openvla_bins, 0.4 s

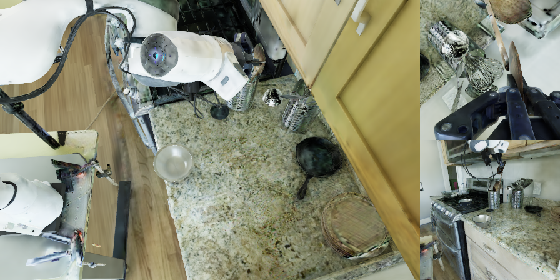R 114 -202 726, 57 -19 80, 2 -97 -24, 6. Camera 945, 1 -44 -90

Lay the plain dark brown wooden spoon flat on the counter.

123 126 111 128 134 138 1
